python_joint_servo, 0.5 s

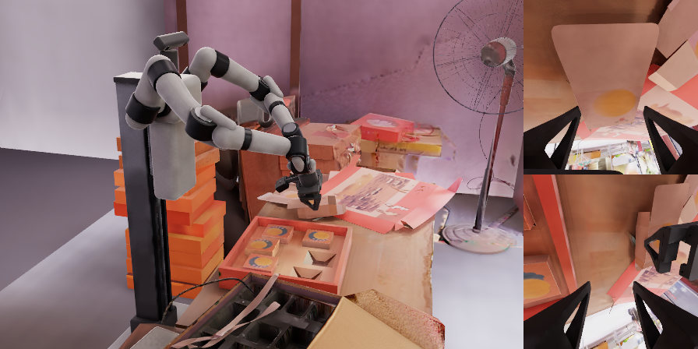R joints -59 25 -62 -71 -66 -51 -23, 503 -18 119, 15 42 -90, -19 90 39, 58. L joints -50 42 -69 -101 -61 -16 -73, 457 130 65, 29 24 -93, -27 95 16, 88. Camera 906 -1661 824, -32 88 -34, 94 34 0
right.servo_j([-1.027, 0.441, -1.081, -1.239, -1.156, -0.887, -0.403])
right.gripper.move(0.058)
left.servo_j([-0.881, 0.735, -1.209, -1.769, -1.061, -0.274, -1.275])
left.gripper.move(0.088)

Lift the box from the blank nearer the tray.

right.gripper.move(0.060)
left.servo_j([-0.867, 0.760, -1.212, -1.773, -1.081, -0.273, -1.221])
left.gripper.move(0.090)
